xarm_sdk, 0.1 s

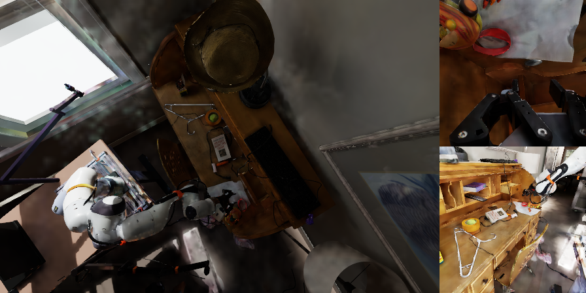R 565 -596 151, 58 -39 -71, 61 79 6, 45. Camera 595 -426 1302, 10 12 -99, 74 -67 0
arm.set_servo_cartesian([565.0, -596.0, 150.7, 175.0, 44.4, 138.7])
arm.set_gripper_position(456)

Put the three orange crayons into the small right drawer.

arm.set_servo_cartesian([534.1, -584.4, 133.5, 175.1, 31.9, 127.7])
arm.set_gripper_position(454)
